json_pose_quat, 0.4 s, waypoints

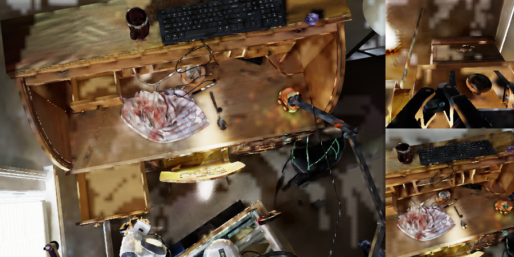R 337 250 -109, 35 -9 -93, 36 93 5, 50. Camera 291 -42 1385, 19 -12 -98, -54 -84 0
{"arm": {"position": [0.337, 0.250, -0.109], "rotation": [0.182, 0.187, 0.965, -0.009], "gripper": 0.050}}

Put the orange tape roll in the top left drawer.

{"arm": {"position": [0.339, 0.249, 0.008], "rotation": [0.182, 0.179, 0.967, -0.008], "gripper": 0.049}}
